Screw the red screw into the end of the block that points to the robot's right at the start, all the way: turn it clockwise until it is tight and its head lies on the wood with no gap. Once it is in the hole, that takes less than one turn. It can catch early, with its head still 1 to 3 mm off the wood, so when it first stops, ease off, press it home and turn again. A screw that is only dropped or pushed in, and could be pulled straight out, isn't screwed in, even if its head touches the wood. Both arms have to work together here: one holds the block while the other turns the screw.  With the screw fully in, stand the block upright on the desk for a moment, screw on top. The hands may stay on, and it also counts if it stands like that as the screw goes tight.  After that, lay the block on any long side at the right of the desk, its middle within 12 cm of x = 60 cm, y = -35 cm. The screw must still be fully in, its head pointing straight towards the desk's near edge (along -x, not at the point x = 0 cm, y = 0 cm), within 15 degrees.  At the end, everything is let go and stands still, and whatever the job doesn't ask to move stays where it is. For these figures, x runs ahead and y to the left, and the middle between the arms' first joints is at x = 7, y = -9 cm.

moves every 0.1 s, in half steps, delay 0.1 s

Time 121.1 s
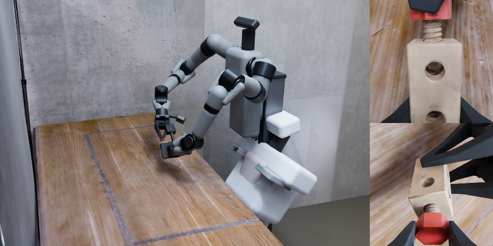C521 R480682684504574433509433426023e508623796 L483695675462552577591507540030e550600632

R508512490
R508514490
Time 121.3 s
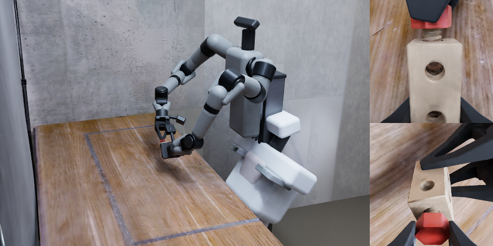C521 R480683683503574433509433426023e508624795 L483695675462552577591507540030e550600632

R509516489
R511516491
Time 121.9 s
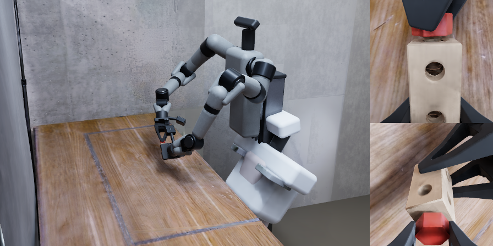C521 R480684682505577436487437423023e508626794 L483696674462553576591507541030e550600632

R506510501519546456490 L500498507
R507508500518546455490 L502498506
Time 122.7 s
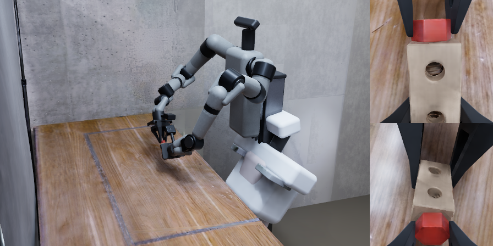C521 R481685682518584450412491453023e507630788 L484696675462552576591506541030e550601632

R503506498515548454490
R503506498515548454490
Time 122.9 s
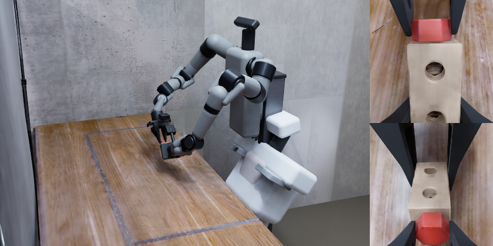C521 R481685682523584451405508469023e506632784 L484696675462552576591506541030e550601632

R502506496517548453490
R504506495517550453490
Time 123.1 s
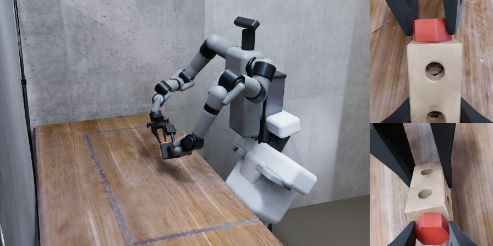C521 R481685682529583452404526487023e506635780 L484696675462552576591506541030e550601632

R504506495513538462490
R504508495509526470490
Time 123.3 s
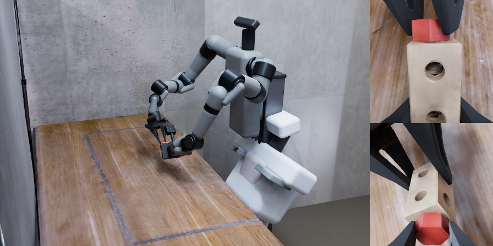C521 R481685682533581451408540503023e506637775 L484696675462552576591506541030e550601632

R502504499505514482490
R501500502501504494490
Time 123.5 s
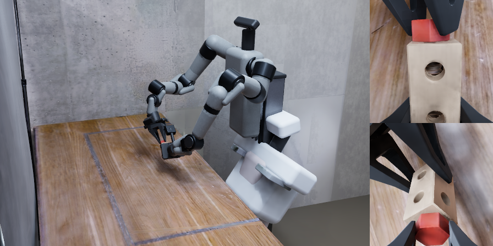C521 R481685682536579451412546509023e506638773 L484696675462552576591506541030e550601632

hold
hold
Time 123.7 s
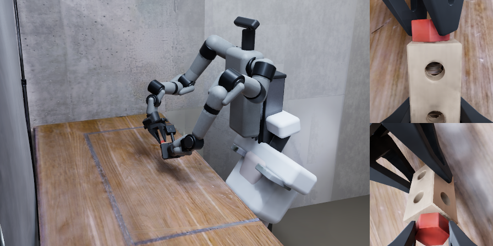C521 R481685682536579451412546509023e506638773 L484696675462552576591506541030e550601632

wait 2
L500500500500500500529
L500500500500500500529
L499500498500500500526
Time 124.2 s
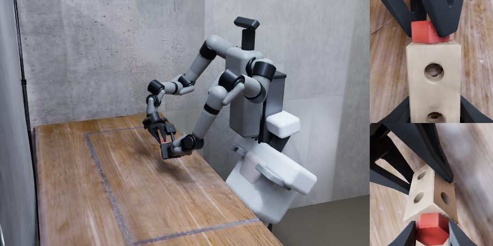C521 R481685682536579451412546509023e506638773 L483695676462551577591507540052e550601632

L501506494499498498506
L501504494
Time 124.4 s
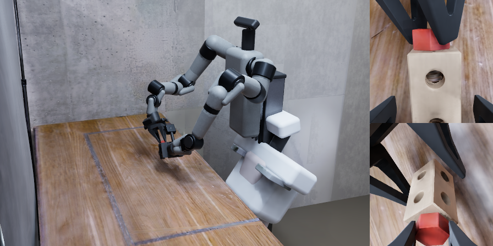C521 R481685682536579451412546509023e506638773 L483695676462551577591507540057e550601632

L499504496
L499504496
R494488513516504502490 L507492481499500498513
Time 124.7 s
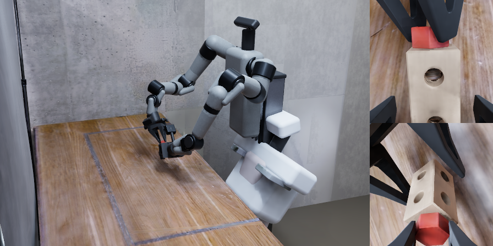C521 R481685682536579451412546509023e506638773 L484695676463552577591507540057e550600632

R492474527531506503490 L514482464499500498513
R482462538535506510490 L519472449500498500507e554492466
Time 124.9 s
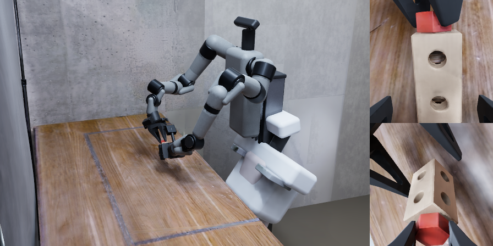C521 R481684686536584458413546518023e504634772 L485694672463553577591506540069e552599631

R477462549537506512490 L522472442e564496462
R474476565535506510490 L522478442
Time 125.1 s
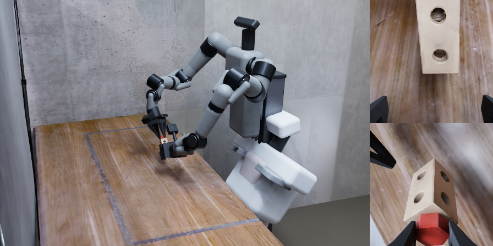C521 R480680689533589468412541524023e500626771 L488692667463552577591506541069e557598628

R463482578532508512490 L518482447
R469488566526506509490 L512486461
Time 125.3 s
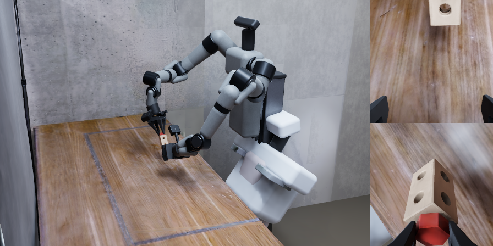C521 R477678696529593477411535530023e498618772 L490690662463552577591505541069e561598626

R478498565524506508490 L509490463
R477502570526506509490 L511492466
